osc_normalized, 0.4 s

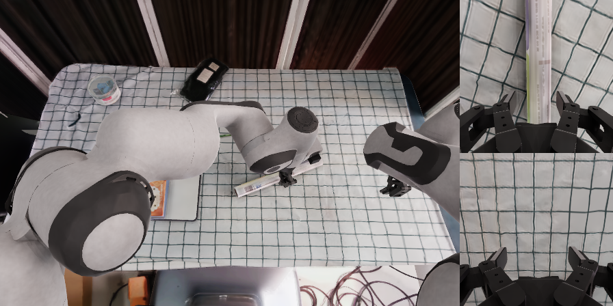R 477 -452 115, 0 1 -100, -100 -6 0, 80. L 498 -169 39, -1 -1 -100, -91 -41 1, 52. Camera 188 -27 865, 41 2 -91, 6 -100 0

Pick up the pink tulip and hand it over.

[0.131, 0.313, 0.040, 0.097, 0.005, 0.005, -0.88, 0.193, 0.270, 0.108, -0.006, -0.002, -0.085, -0.23]
